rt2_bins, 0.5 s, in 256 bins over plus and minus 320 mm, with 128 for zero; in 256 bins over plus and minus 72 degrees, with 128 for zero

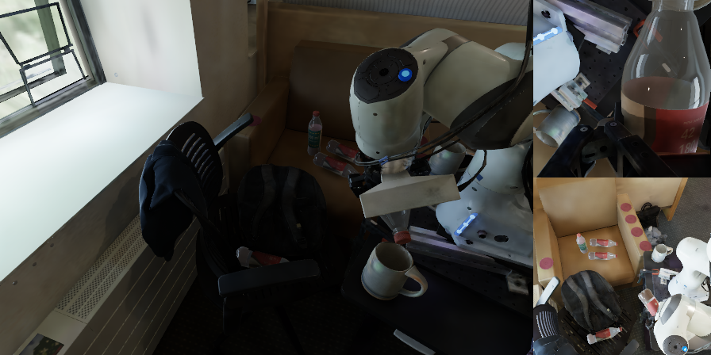R 171 159 157, -10 -49 -86, 79 48 -37, 62. Camera 119 683 588, 43 -63 -65, -82 -57 1

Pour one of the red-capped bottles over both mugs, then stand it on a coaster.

0 156 59 119 105 144 112 191
